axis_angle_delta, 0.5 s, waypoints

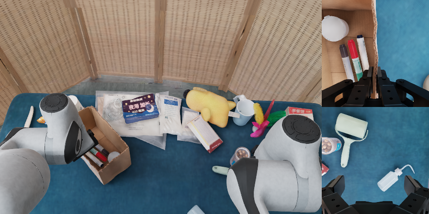R 327 -243 309, -2 -3 -100, -100 -4 2, 85. L 427 309 159, -1 1 -100, -72 69 2, 4. Camera 77 20 1126, 50 2 -87, 8 -100 2

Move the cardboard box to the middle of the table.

left position: -0.6 -0.2 0.8; rotation: -0.85 -0.43 -0.32 1.1; gripper: 0.0
